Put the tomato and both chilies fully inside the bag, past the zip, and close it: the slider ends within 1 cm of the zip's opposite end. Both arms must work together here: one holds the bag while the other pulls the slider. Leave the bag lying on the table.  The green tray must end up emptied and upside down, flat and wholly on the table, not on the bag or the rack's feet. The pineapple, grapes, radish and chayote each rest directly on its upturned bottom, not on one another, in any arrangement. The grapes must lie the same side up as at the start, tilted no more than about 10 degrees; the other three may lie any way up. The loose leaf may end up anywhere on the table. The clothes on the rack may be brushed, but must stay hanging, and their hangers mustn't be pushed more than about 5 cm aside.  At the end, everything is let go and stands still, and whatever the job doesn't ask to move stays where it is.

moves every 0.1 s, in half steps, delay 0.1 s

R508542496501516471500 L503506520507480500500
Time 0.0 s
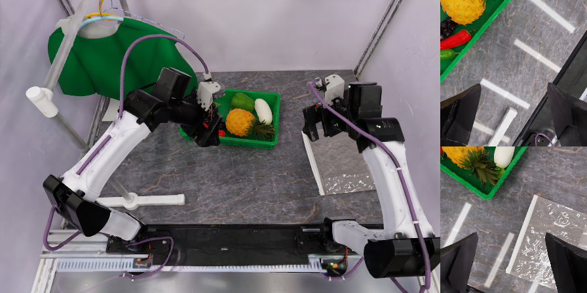C560 R564669371468564569589494546085 L486666361565571527555481418085

R517582490501532444500 L506510539513460499500
R523616485501546420500 L509512559520442500500
R539614491510558408500 L512498573528432496500
R559602503519570402500 L511482584535424493500
R565596510525574400500 L507478589536420491500
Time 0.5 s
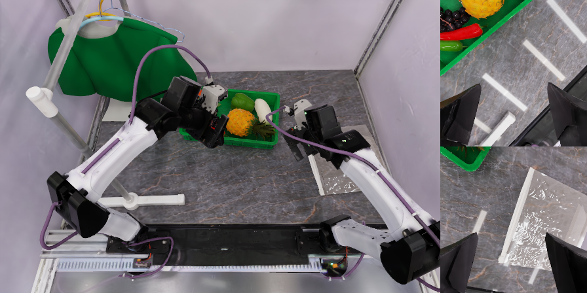C560 R563693365507575566583459539085 L488673366551573546574489434085

R559590511529566415460 L506478591536418491500
R551582508532554432460 L505484592536418491500
R539570511534538460460 L504496594535416493500
R524564515532524479483 L502504590534416495500
R510552517530514492488 L495496568526436494500
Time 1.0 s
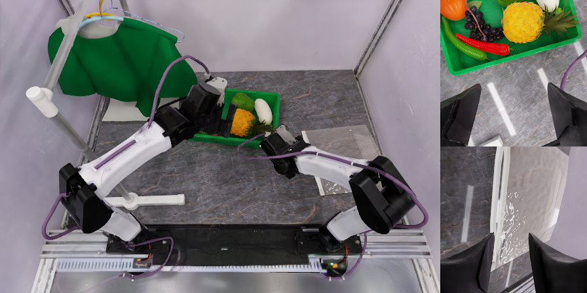C560 R570716364552560560564426519034 L491675378525563573595498469084

R502542518526508499500 L492484549522456494500
R496520519522506501500 L489468532519472491500
R495500516520504500500 L494462525517482490500
R498490513516504499500 L498466520514488491500
R501486508512504497500 L500468517511490491500
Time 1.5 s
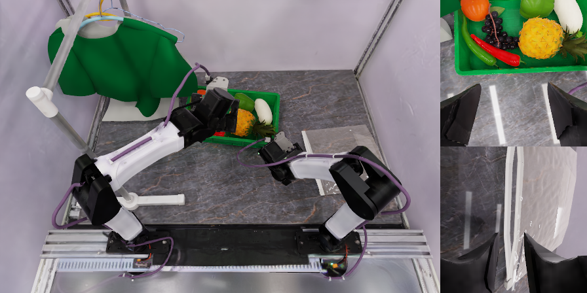C560 R570723366553557563566426512031 L490677382512559580599500485084

R503488502509504494500 L502472514510494493500
R504488501507504493500 L501476508506496495500
R504490501506504495500 L504480505505498496500
R504494501504502495500 L503484502
R503496500 L503492500
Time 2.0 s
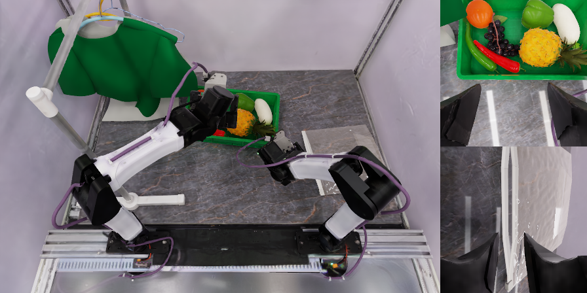C560 R570722366555553565565424508031 L490673384511555583599498488084

hold
hold
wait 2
R517506507
R535512516
R544520517
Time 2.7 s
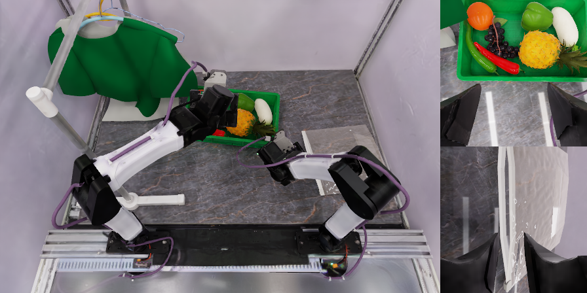C560 R572722367556552565563423508031 L490673384511554583599498488084

R545524516
R527520517502494504500
R516518519503492507500
R504514518501492508500
R498508516501492508500
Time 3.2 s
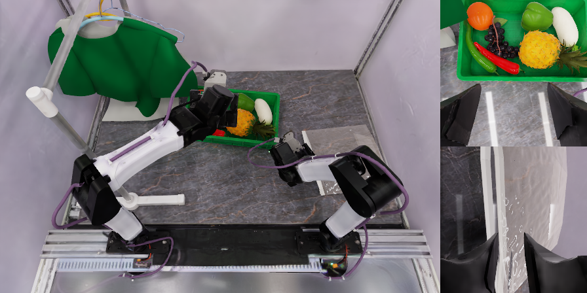C560 R580725367559551563561421506031 L490673384511554583599498488084

R493506513500492507469
R494508508500494507469
R495508506498494506481
R495508504498494506500
R495508504498496506500
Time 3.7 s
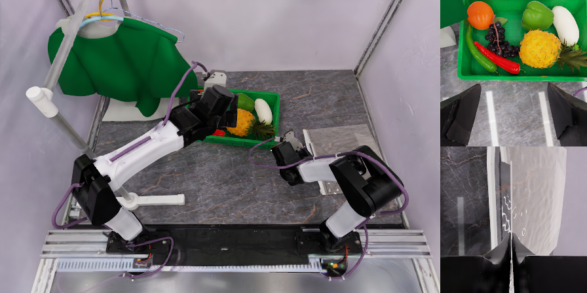C560 R580726368557551564562422507002 L490673384511555583599498488084

R498504503
R498500503
hold
hold
R499496502
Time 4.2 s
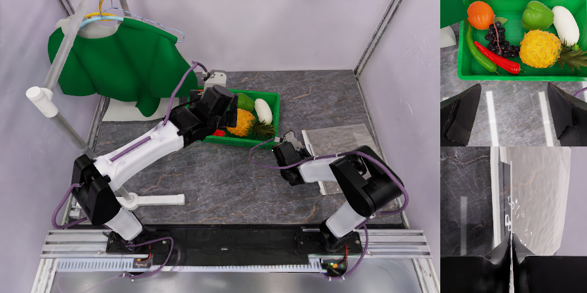C560 R580727369555553565563423509002 L490673384511555583599498488084

R499496502
hold
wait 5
R502470501
R500440500
R500412500501500506499 L506516505491532516460
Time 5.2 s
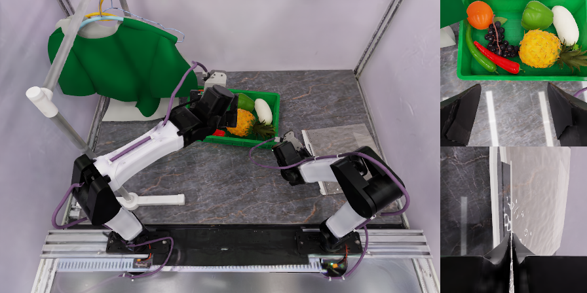C560 R580724368555553565563423509002 L490673384511555583599498488084

R496396505499500512499 L513532507483562534460
R497398500493500530499 L520548510475590551460
R499408494486498547499 L522564511471604561487
R491426491475488561499 L526582504466614567491
R480442490468478571499 L524592495464618570500
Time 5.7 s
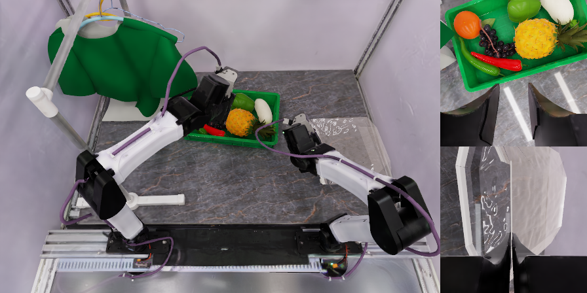C560 R581702371545559567578437503002 L493676387530567568584515448034

R464458491462468576499 L520592490463620572500
R453468490460460579499 L513590485462620569500
R443470491460454582499 L507594483460620569500
R434466492463450585499 L496598478458620571500
R429466493465448586499 L489606475462598559500
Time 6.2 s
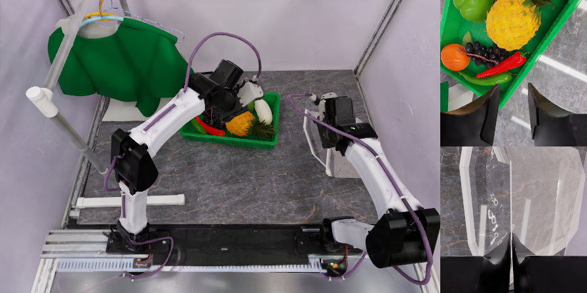C560 R580690372506580559596479518002 L500687391533589533525526407034

R426462493467450590499 L482610470466576547500
R424454492470450592499 L477618466472548532500
R425446490474452594499 L486618475482530519500
R432458488483460572499 L491596481485518511500
R443470483489470549499 L496570485488510506500
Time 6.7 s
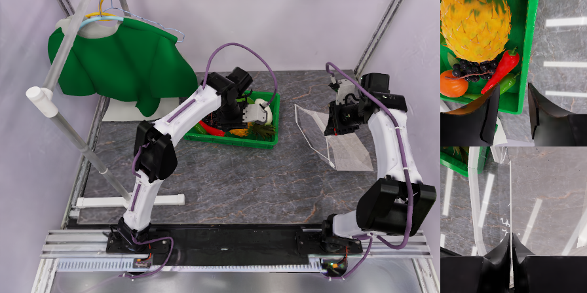C560 R576684374459580543590528534002 L497704388520597513491515401034

R451480482495478531499 L504530495496506499500
R462482487499482522499 L503526492493504500500
R471484496501486516499 L498528489492504501500
R476486500502488514499 L496528485490504503500
R480488503502490511499 L496528485490504503500
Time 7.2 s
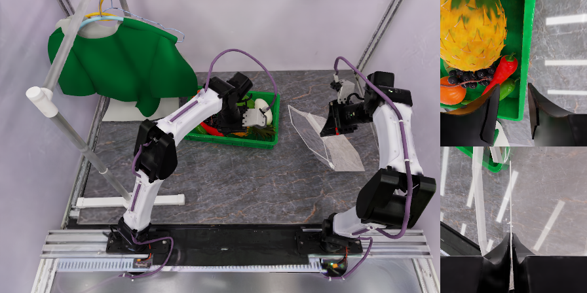C560 R571682371448577538584538539002 L498705389521597513489516402034

R485494504501492508499 L495524489493502503500
R490498503501496506499 L497514493
R494500501 L500510497
L500504500
hold
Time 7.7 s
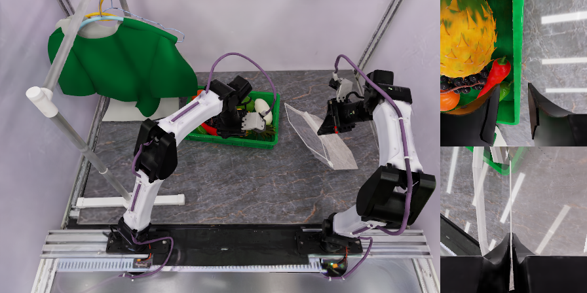C560 R569681372444574536581541542002 L498708388521597510488513402034

hold
hold
L499532502
L499562502
L497570500
L502564504
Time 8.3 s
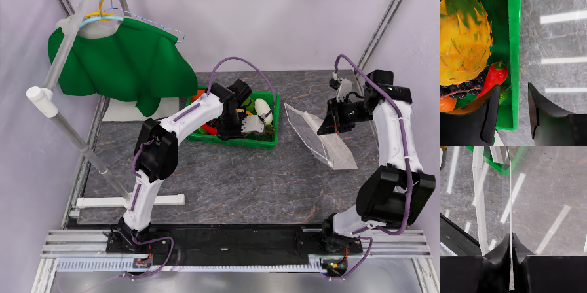C560 R569681372443574536581541542002 L497716386519598508488510401034

L508550513505498496500
L509532514505498496500
L506518512
L504506508504498498466
L501498506501498498466
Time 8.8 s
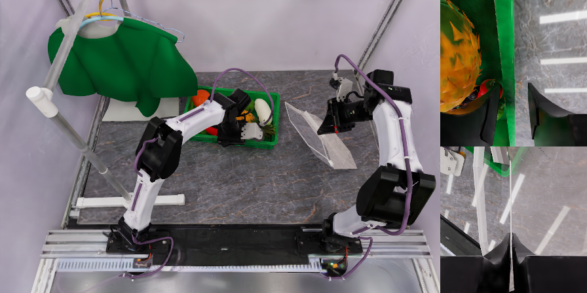C560 R569681372444574537581541542002 L498722387520598509488512401023

R501502496 L500498503501498498477
R501502496 L497498500500498500491
R502504497 L498498499500498500490
R501504498 L497498500500498500490
R501504498 L497490488
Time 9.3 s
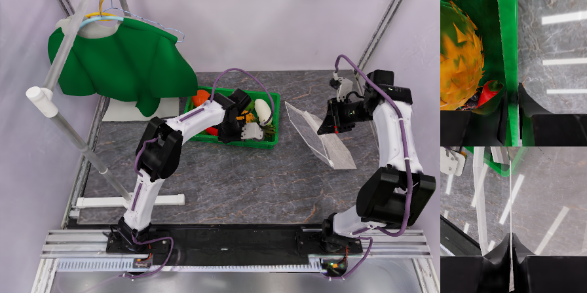C560 R569681372444574537581541542002 L498722388520597510487513402010

L495480476500496500490
L494478454498492499490
L492478433497490500490
L489476413497486500490
L489476399496486502490
L491476397496486502490
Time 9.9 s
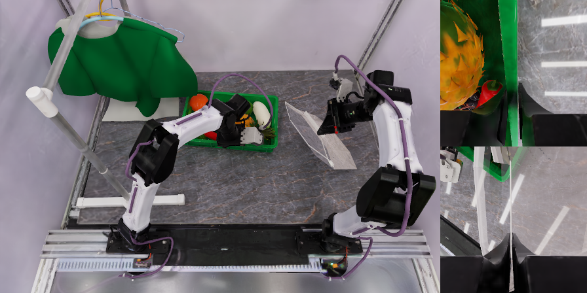C560 R569681372444574537581541542002 L497722379521597511491514401010

L492476403497486500490
L491476407500484500490
L491474410500484500490
L491474410500484500490
L493476418500484500490
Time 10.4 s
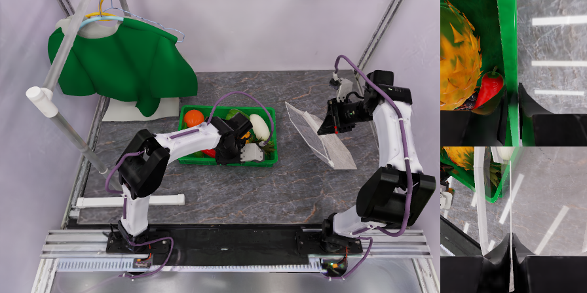C560 R569681372444574537581540542002 L496722361519598510496511401010

L492476440503486500490
L492476450503486500490
L494476456504488498490
L493478458504488498490
L492478460503490500490
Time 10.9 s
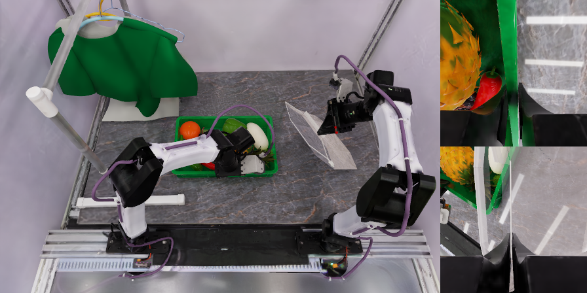C560 R569681372444574537581541542002 L495722351518598511501511401010

L495480466503492500490
L494482474503492500490
L495484476504492498490
L493488475501494498490
L493490475501494498490
